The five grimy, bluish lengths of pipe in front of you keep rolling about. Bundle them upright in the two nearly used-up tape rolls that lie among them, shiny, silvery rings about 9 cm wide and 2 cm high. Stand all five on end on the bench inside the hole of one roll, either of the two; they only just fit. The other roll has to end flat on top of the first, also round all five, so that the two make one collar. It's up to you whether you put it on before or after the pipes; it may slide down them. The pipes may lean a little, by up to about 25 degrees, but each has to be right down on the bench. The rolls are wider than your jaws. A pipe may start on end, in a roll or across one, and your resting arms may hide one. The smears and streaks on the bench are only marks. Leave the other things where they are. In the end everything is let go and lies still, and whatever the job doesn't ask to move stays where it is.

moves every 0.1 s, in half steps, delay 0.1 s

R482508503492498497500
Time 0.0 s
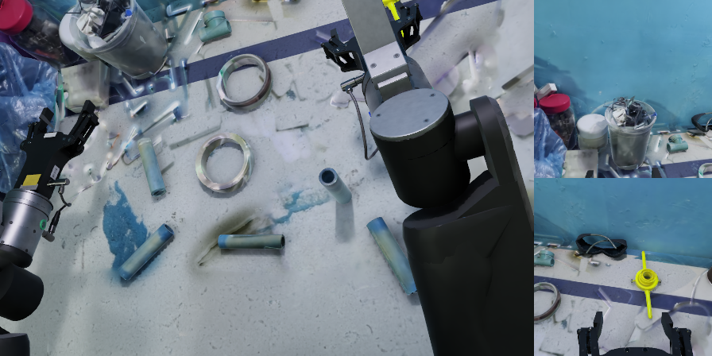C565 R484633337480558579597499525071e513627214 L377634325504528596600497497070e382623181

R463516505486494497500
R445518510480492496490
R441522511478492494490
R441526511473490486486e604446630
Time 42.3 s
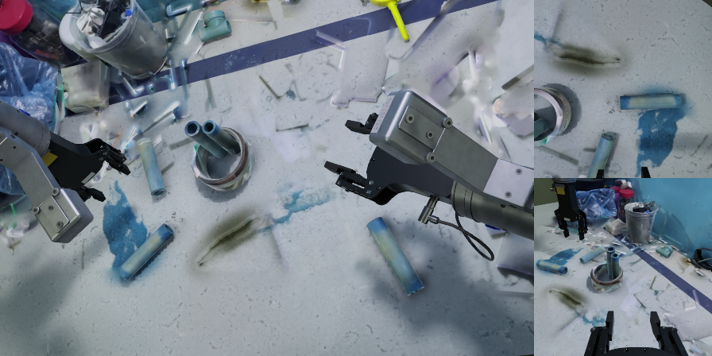C565 R476631298419538544548500588044e570556221 L389648300504600496422500438045e330559249

L522510504513526509500e520460528
L510504507511522511500
L506502502506512506500
L510504503508510505500
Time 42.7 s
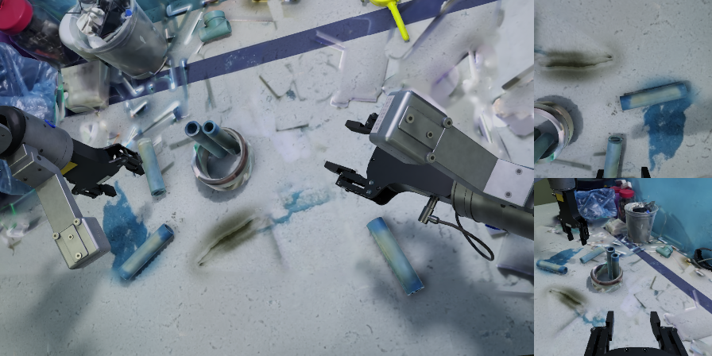C565 R476631298419538544548500588044e570556221 L393650301498600504413500451045e333554253

L510506505510514505500e513474513
L514506501510518505500e515468515
L508502505510516507500
L506502500506510502500
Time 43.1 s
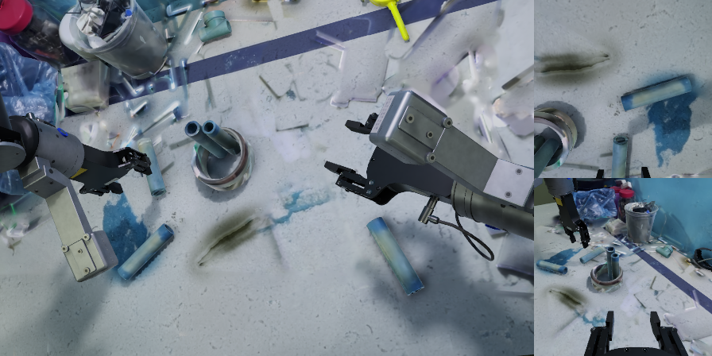C565 R476631298419538544548500588044e570556221 L395651301495599511408500460045e335551255

hold
hold
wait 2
L498514504
L498528506
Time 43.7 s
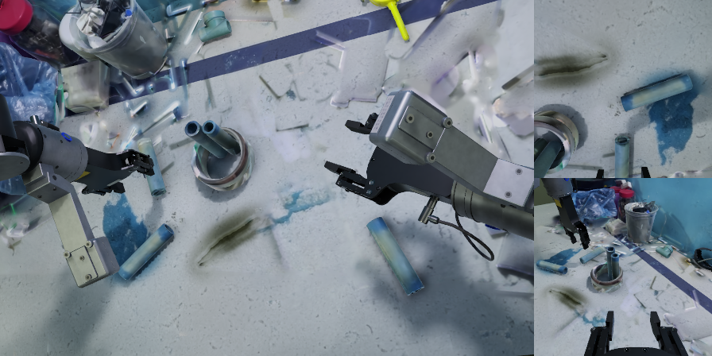C565 R476631298419538544548500588044e570556221 L396652302495599513407501463045e336551256

L496544506
L496548506
L496534502e515504515
L498528502e513500513
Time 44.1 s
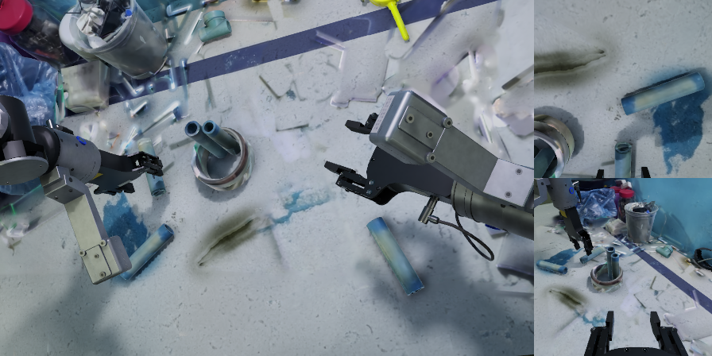C565 R476631298419538544548500588044e570556221 L395659303496599513407501463045e337554257

L495526508
L496526506
L496524502500500502500
L498516502
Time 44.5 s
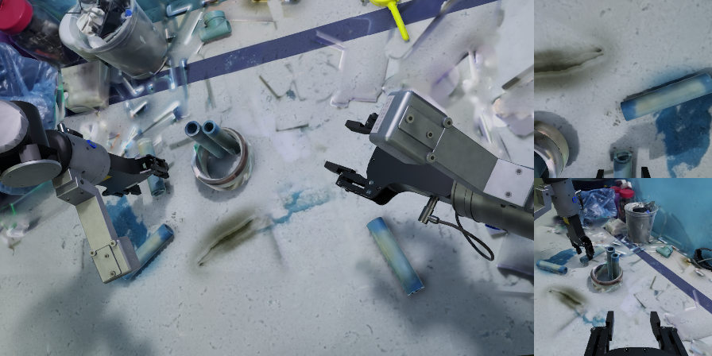C565 R476631298419538544548500588044e570556221 L395663304495599513407500464045e339554259

L500516502
L500516502
L498518502
L498516502
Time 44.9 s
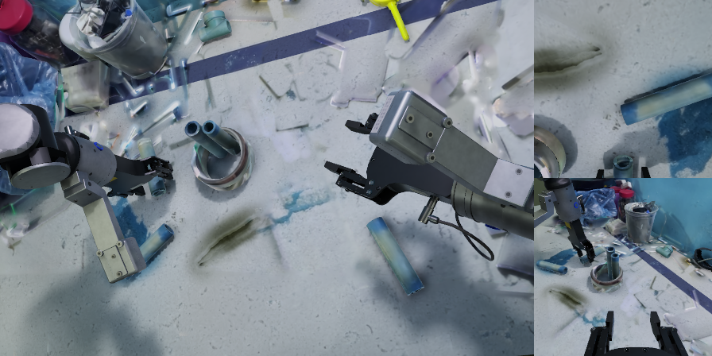C565 R476631298419538544548500588044e570556221 L395666304495599513407500464045e340556260

L498512502500500500460
L498506500500500500460
L498502500500500500468
L500502500500500500478
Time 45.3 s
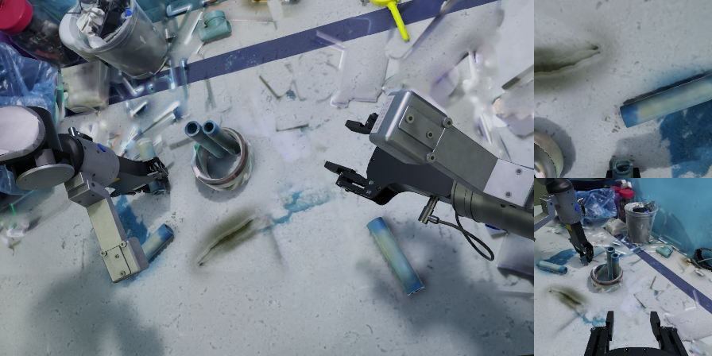C565 R476631298419538544548500588044e570556221 L395668304495599513407500464023e340557260

L498502500500500500478
L498502500498500500478
hold
hold
hold
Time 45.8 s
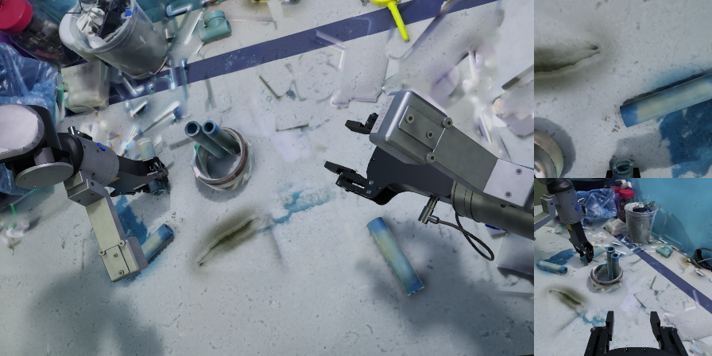C565 R476631298419538544548500588044e570556221 L395668304495599513407500464023e340556260

hold
L500488500
L500472498500496502490
L504464500494490498490
L508466503490484493490
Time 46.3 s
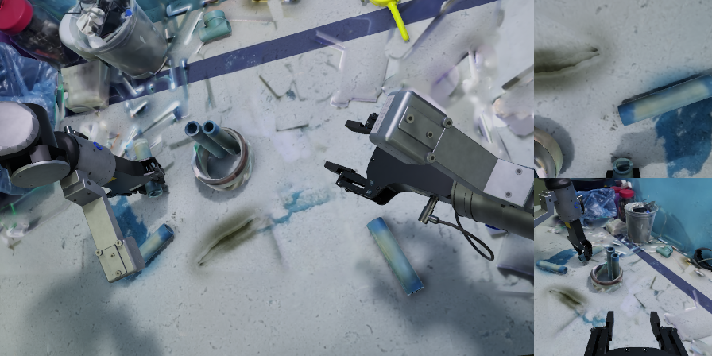C565 R476631298419538544548500588044e570556221 L394665303495599510407499462023e340556260

L506474506487478493490
L508480505483472491490
L510482507483470489490
L510486503483470487490
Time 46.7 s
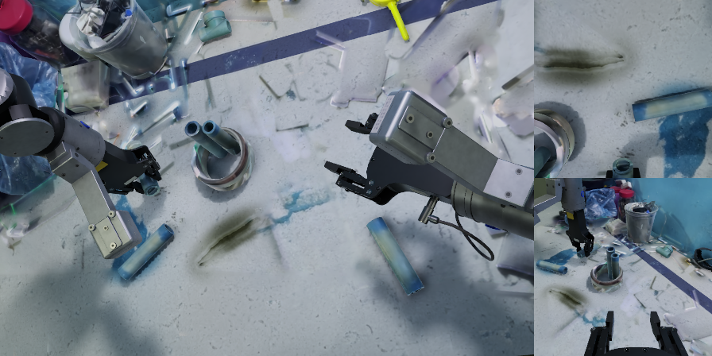C565 R476631298419538544548500588044e570556221 L396660302501600497417499445023e339555260

L508486503483468485490
L506486502481468484490e500494500
L506486502483468485490e498492498
L506484506485470485490
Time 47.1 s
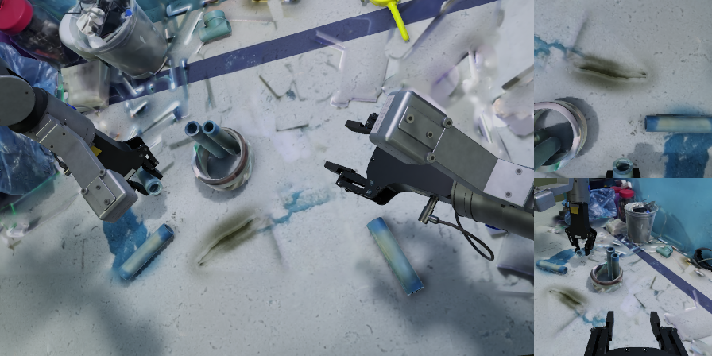C565 R476631298419538544548500588044e570556221 L399658301513598486429499430023e339556259

L506484502485468483490
L506486502487468481490
L506486500487468481490
L508486503488468479490
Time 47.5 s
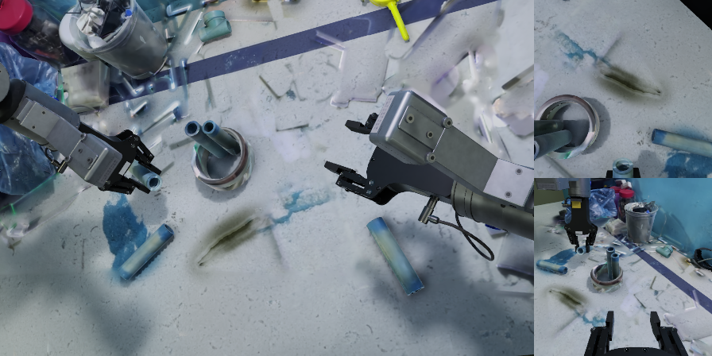C565 R476631298419538544548500588044e570556221 L401654301529593480446499416023e336557256

L508486503490468479490
L506486500492468479490e478502472
L508486499492468477490e476502470
L506486496492468477490
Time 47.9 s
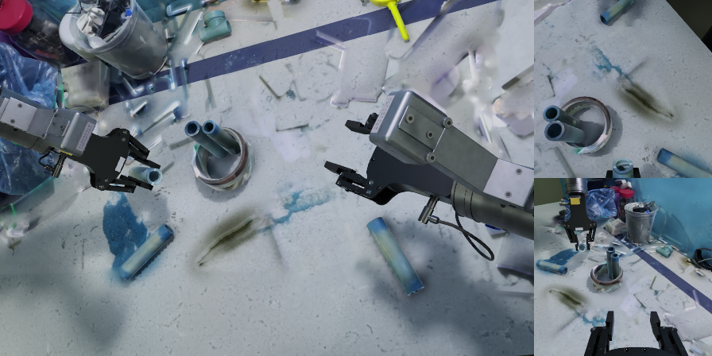C565 R476631298419538544548500588044e570556221 L403651302550585483469500405023e331559250

L506486498494468477490
L508486497496470478490
L510486497498470476490
L508486497498468476490
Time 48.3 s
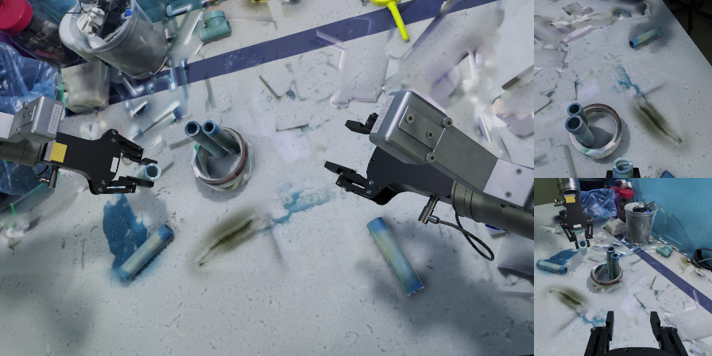C565 R476631298419538544548500588044e570556221 L405648302565576492488500401023e327560243

L508486495498470476490
L510484495500470476490
L510484495502470476490
L508484495502470474490
